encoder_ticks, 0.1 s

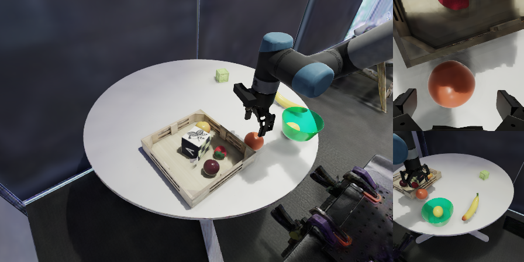R joints -191 -68 116 -137 -90 -81, 535 36 108, -1 0 -100, 94 -34 -1, 84. Camera 247 531 606, 55 -45 -70, -63 -78 1
-121,1270,3367,488,1024,1128,84

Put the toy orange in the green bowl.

-129,1268,3395,456,1020,1127,85
